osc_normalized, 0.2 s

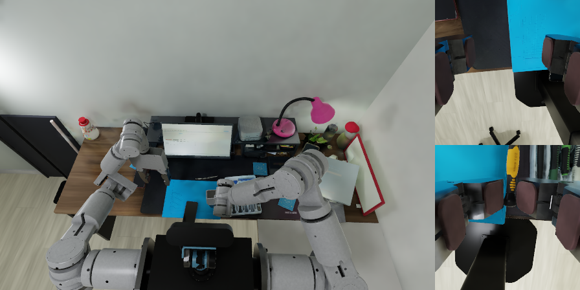R 373 -57 62, 18 1 -98, 4 -100 -1, 18. L 440 271 207, 0 0 -100, -13 -99 0, 95. Camera -104 -39 1334, 57 1 -82, 3 -100 1

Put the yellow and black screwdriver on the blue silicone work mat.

[-0.005, 0.070, -0.024, 0.009, 0.006, -0.018, 0.65, 0.000, 0.000, 0.000, 0.000, 0.000, 0.000, -0.85]
